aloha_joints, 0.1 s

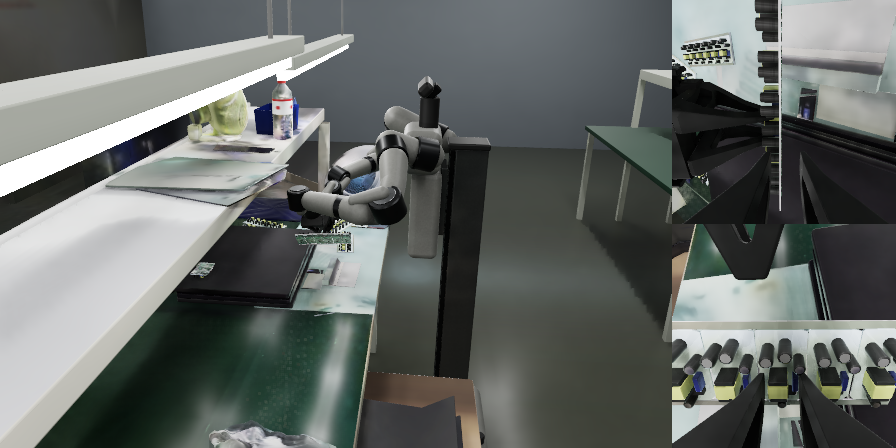R joints -19 55 -49 -133 22 30 -36, 321 38 144, -1 80 -59, 99 -6 -10, 21. L joints -13 69 -18 -128 -24 -60 -58, 316 99 192, -10 -57 -81, -2 82 -57, 18. Camera 30 1851 855, 12 -93 -34, -99 -13 0
[-0.231, 1.208, -0.320, -2.236, -0.410, -1.040, -1.009, 0.20, -0.339, 0.960, -0.862, -2.322, 0.388, 0.529, -0.632, 0.23]

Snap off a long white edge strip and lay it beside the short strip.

[-0.215, 1.165, -0.341, -2.233, -0.438, -1.029, -1.027, 0.22, -0.379, 0.965, -0.908, -2.302, 0.407, 0.506, -0.612, 0.00]
